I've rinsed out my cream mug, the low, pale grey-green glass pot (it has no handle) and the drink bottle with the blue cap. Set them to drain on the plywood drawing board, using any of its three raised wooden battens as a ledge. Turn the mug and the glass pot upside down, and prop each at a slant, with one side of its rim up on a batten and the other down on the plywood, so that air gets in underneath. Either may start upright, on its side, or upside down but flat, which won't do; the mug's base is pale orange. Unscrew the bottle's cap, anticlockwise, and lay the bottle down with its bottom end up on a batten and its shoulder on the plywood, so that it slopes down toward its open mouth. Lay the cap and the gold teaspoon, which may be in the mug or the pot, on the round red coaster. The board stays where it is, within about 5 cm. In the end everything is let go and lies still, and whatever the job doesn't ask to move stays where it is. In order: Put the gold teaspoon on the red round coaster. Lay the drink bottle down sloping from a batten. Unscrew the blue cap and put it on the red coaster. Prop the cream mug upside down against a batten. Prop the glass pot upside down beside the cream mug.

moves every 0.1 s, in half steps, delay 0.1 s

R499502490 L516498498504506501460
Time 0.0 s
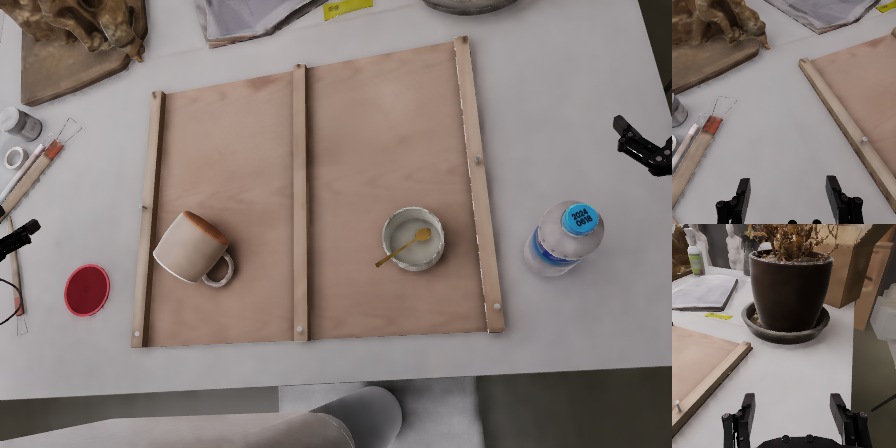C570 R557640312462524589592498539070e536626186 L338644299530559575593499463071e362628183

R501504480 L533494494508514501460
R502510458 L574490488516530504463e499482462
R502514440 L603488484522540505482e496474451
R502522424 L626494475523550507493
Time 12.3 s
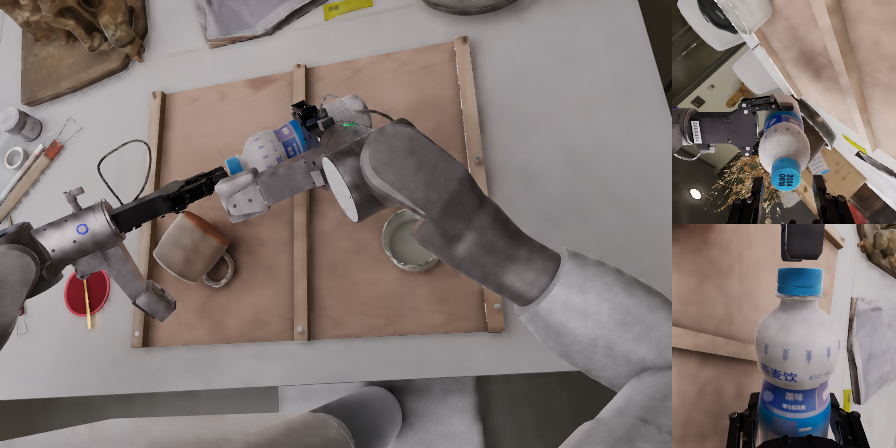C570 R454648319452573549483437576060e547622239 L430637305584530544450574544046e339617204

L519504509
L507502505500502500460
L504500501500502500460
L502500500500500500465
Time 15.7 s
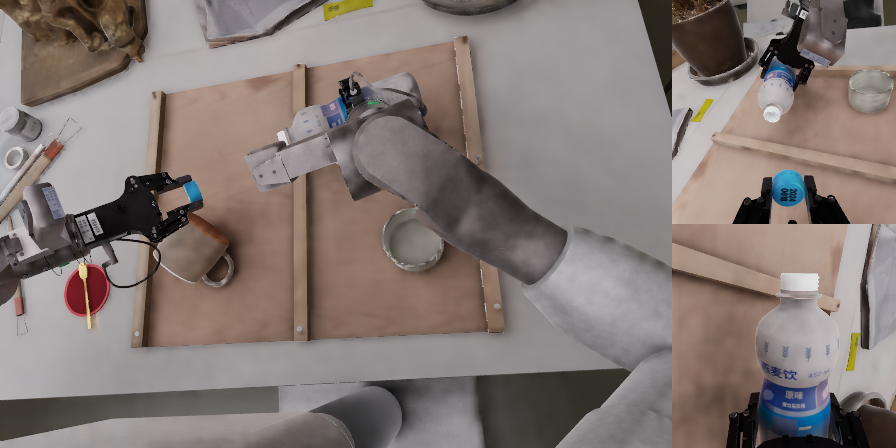C570 R477654330486581556482442579060e550616245 L412638298577548542537521409029e343617190

R603534548501524464490 L365522450480494556490
R569542529499516476490 L364536449480494556490
R538546515500508488490 L367542452481494554490
R516540502499502494490e505490507 L371552450479494552490e458412482
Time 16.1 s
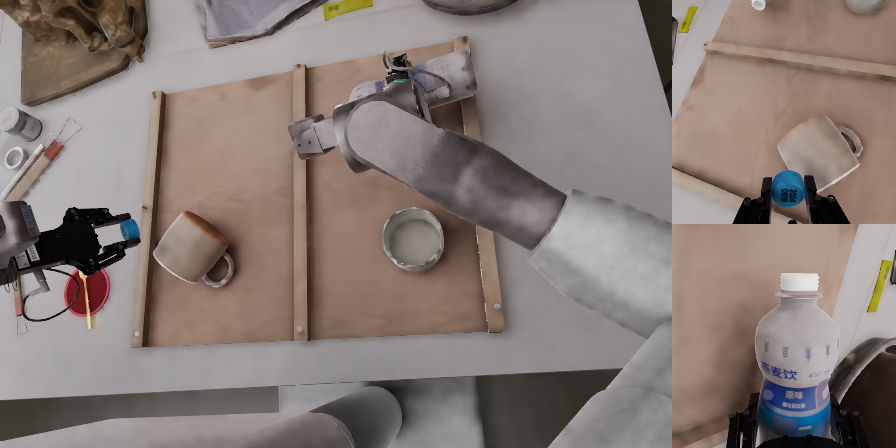C570 R492659338506581558482444581060e551611250 L388644288554576537534521408029e334603185

R507534495e507486509 L375558451479494552490e461410489
R506516497 L379570452479494550490
R508508499 L389574453480496544490
R506506497 L414574462483496534490
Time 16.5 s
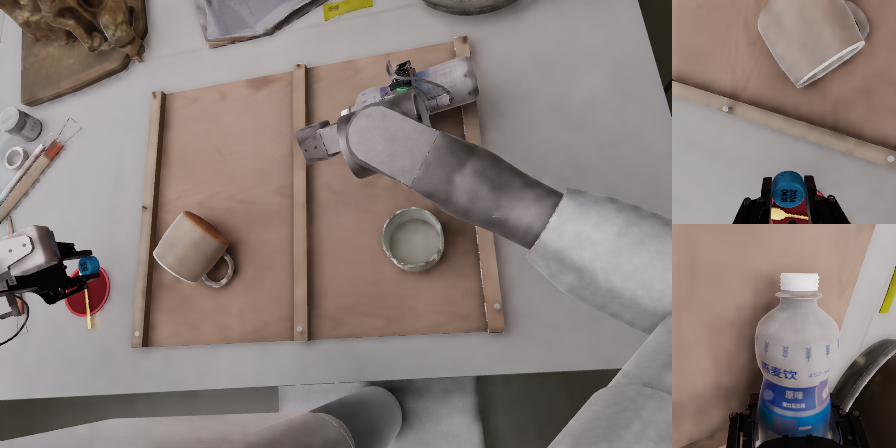C570 R492664338507581558481444581060e552610251 L363656279521594527531519407029e328589182

R506504497e509482509 L439572472489496525490e479460521
R506504497e511480512 L472562484492500513490e483470522
R508502499 L487552488495500505490
R502502498 L498530498
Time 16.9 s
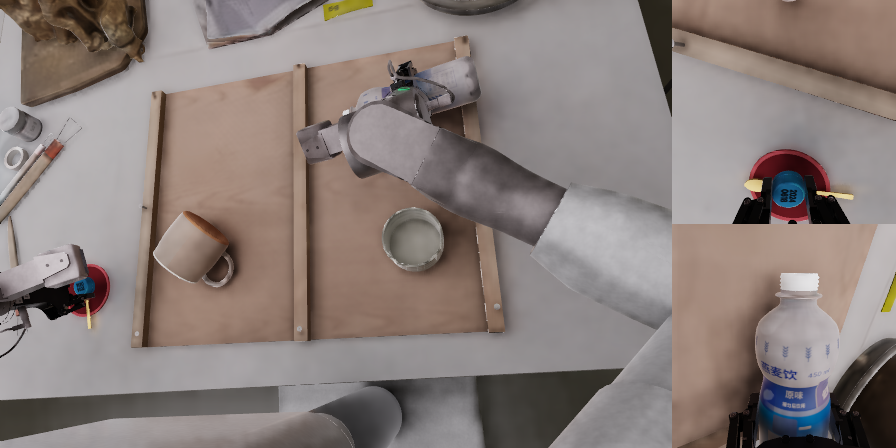C570 R493664338508581558481444581060e553608252 L352670274507598520530517406029e325583185

R502504498 L500516500
L499504504
Re505488507 L499500504
Re505488507 L499498504
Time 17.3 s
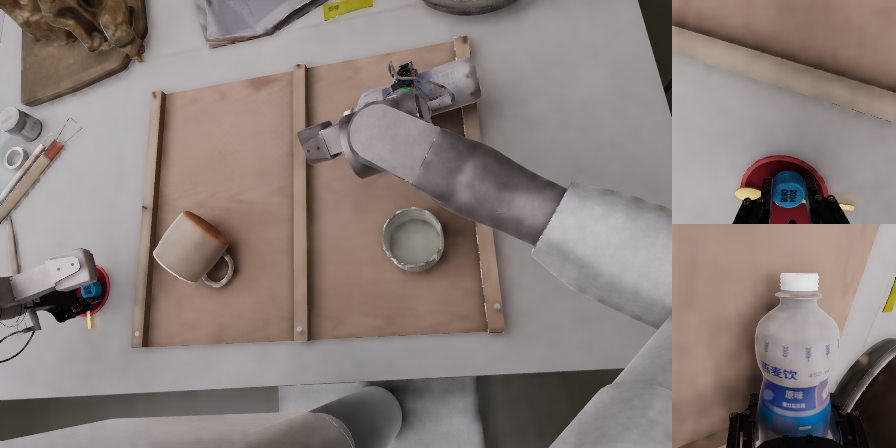C570 R493664337508582557481445581060e553608252 L352673274506598520530517406029e325583186

L499498504
L499498504
L499498504
L501498504
hold
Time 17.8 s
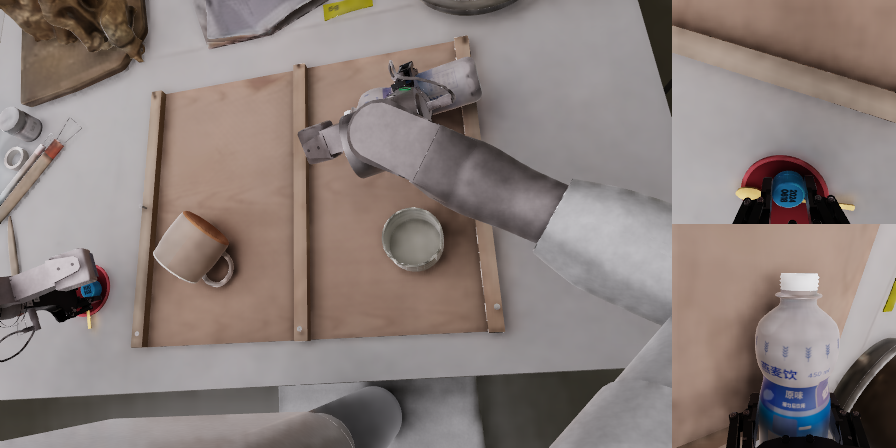C570 R493664338508581557481445581060e553607253 L352673274506598520530517406029e325583186

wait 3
R498504498
R498508498
R498512498500500502490
R497514496
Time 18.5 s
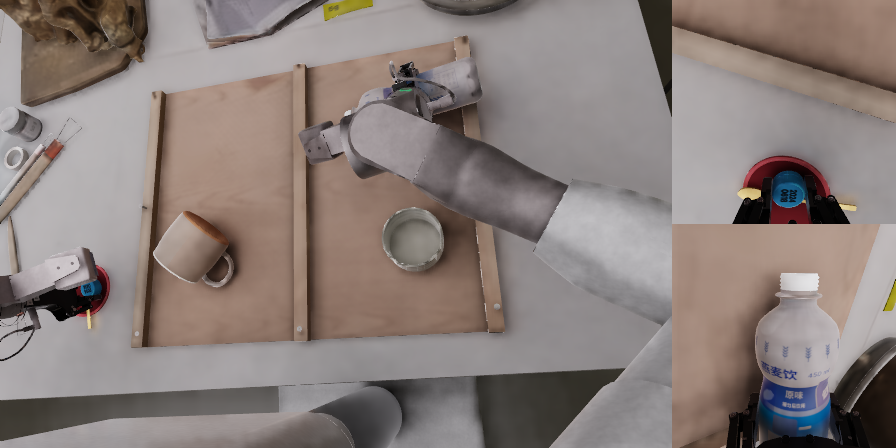C570 R493665338508581558481444581060e553607253 L352673274506598520530517406029e324583186

R497514496
R496512497
R494510497e499496506
R494510497e499494506
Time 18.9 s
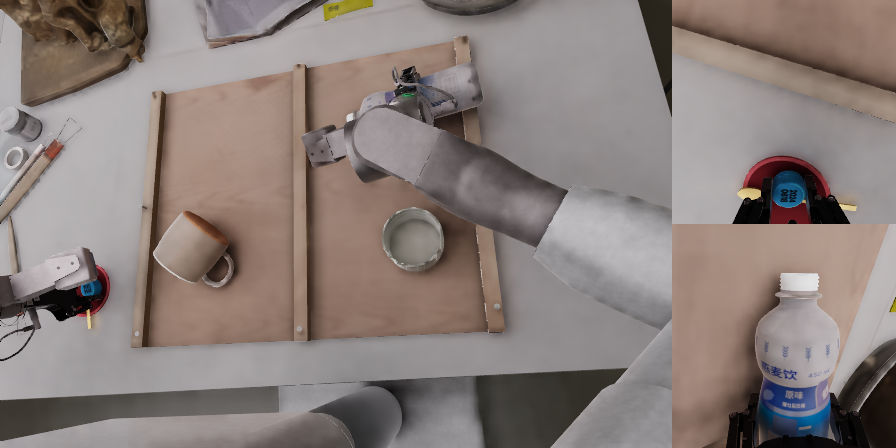C570 R493667337508581558482444581060e553608252 L352673274506598520530517406029e324583186

R498508500
R500500500
R500500500
hold
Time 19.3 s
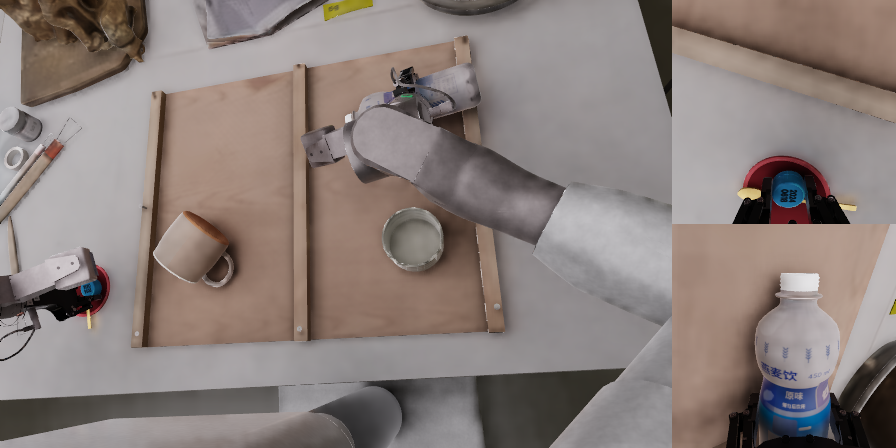C570 R493668338508581558482444581060e553607253 L352673274506598520530517406029e324583186

hold
hold
hold
R498500498502500500514 L502502500
R498500498502500500511 L506502501
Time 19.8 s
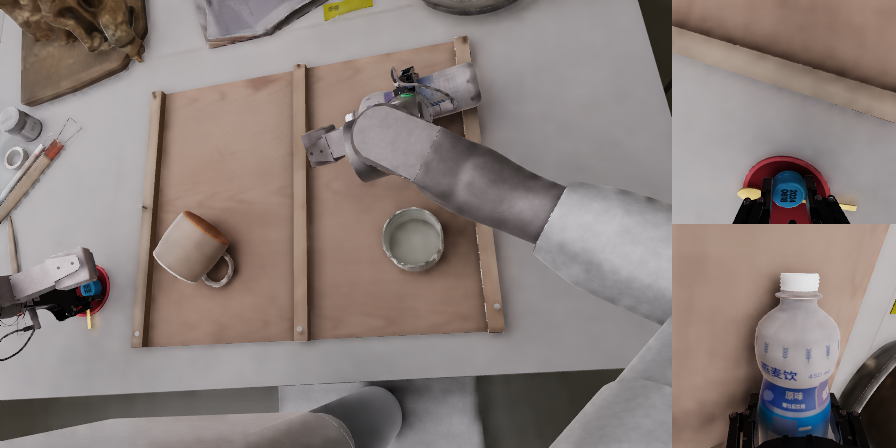C570 R493668338508581558482444581060e553607253 L352673274506598520530517406029e324583186

R498500498500500500510 L504502501498502500514
R500498498 L502500500500502500513
R499492496 L498498502500500500511
R499486492
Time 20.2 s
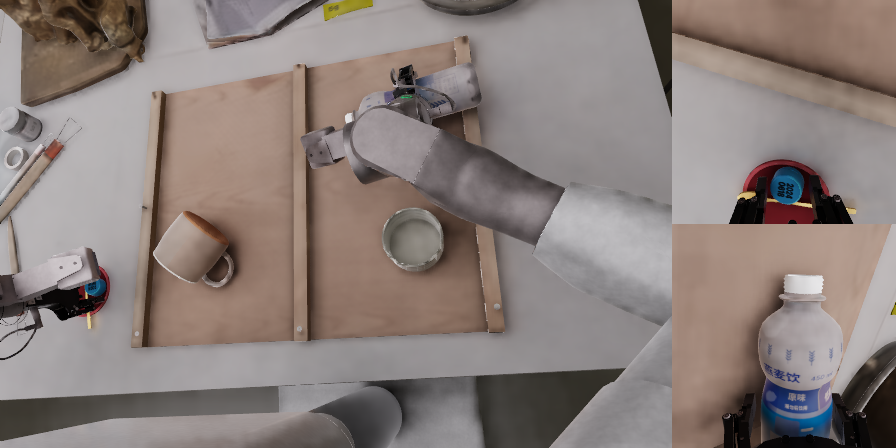C570 R493668337508581558482444581069e553607253 L353673274506598520529517406040e324583187

R498470482 L500490500
R498456471 L498484500
R487442464502492502470 L508472501507500495500
R479438459503486506470 L516462502513500490500
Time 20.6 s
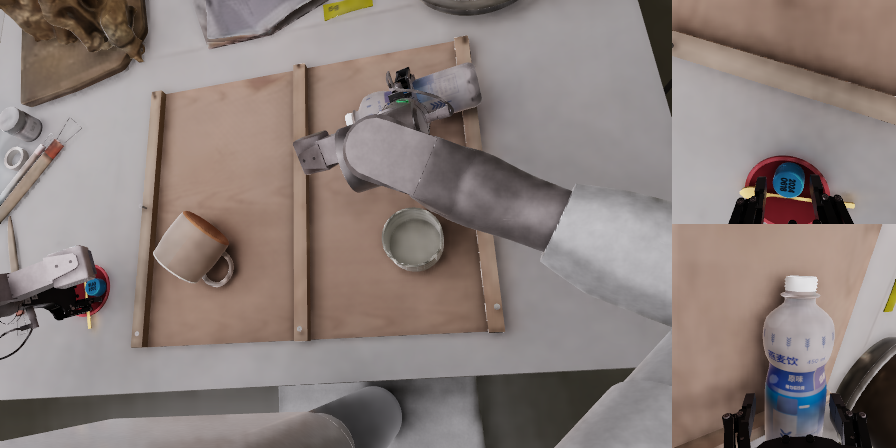C570 R491661332507582557481444581065e556604252 L353671275507598520530517406040e325584185

R460436452504472513480 L532464504527498477488
R446436448504460517495 L542470506536498469488
R435438443506450519500e546462460 L548480500544496461491
R431436444505446521500e544460459 L550484503548496460500
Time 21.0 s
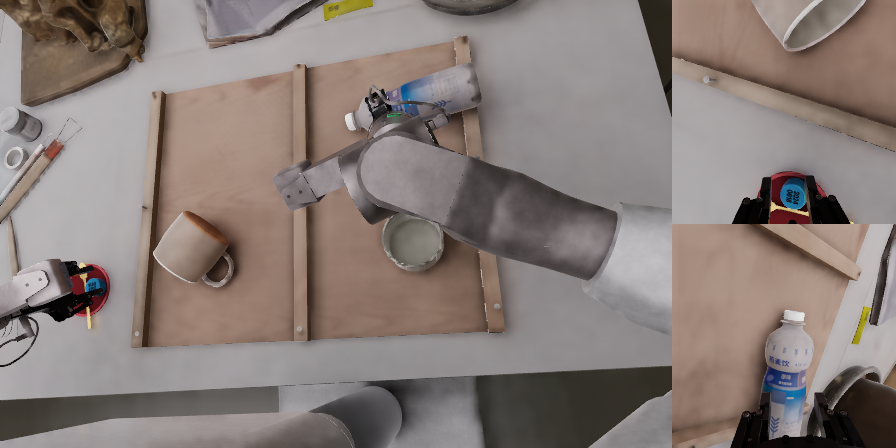C570 R481649322485580558468440574041e563599247 L360664277524588540533532411030e336590170

R431436442505444521500 L553490499546496458500
R432434447507446521500 L555496497544496457500
R431438444505446521500 L555496497544496457500
R431438446505446521500 L557496500546496458500
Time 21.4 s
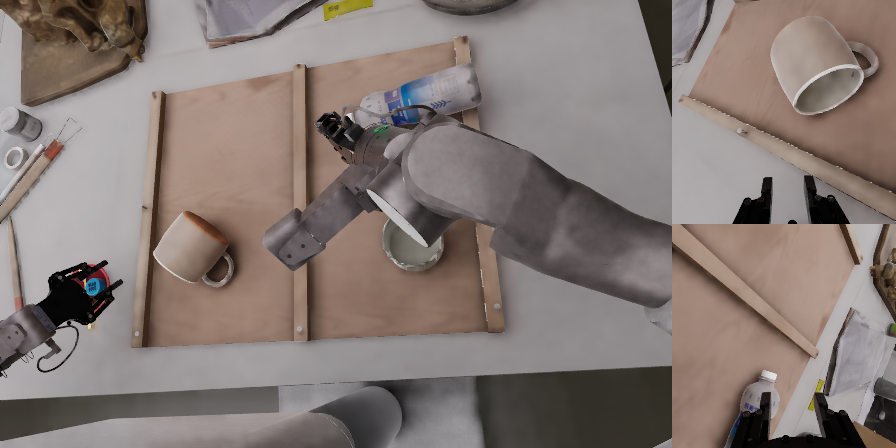C570 R465637310450573547452432555040e569593241 L372660278546558567545550426029e352596156

R430436448507446523500 L552496503542498461500
R430434450507446523500 L548498502537498465500
R437442455506450519500 L534498503528498475500
R439444460506456519500e472532531 L522504501517498482500
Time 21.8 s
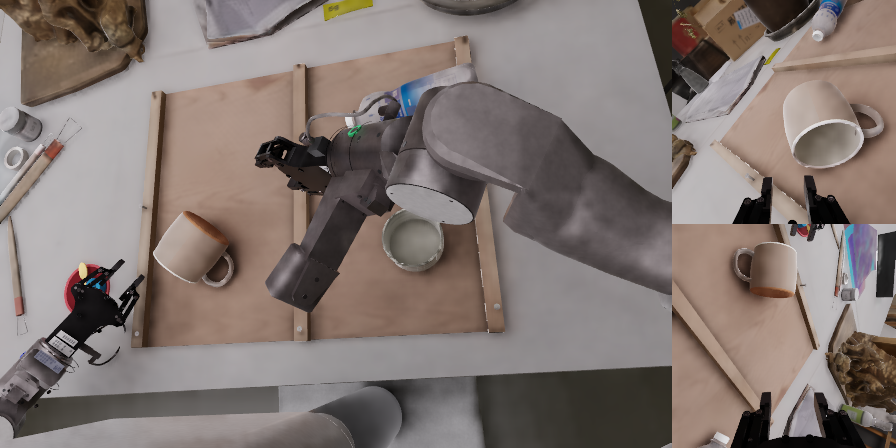C570 R449623296423560520446421528040e569592242 L383658278556521580561556443029e361605156

R455460474504470515500e474530525 L508502503507498491500
R470474484503480510500
R487488494501490504500
R496494501
